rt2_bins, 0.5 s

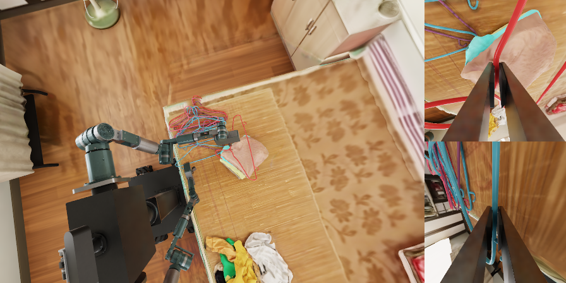R 261 233 38, -2 73 -68, -3 -68 -73, 5. L 593 266 213, 19 -27 -94, 97 -12 23, 5. Camera 425 119 1401, 5 17 -99, 96 -28 0

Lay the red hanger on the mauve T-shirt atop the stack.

0 128 128 128 128 128 128 255 148 101 106 117 135 138 255
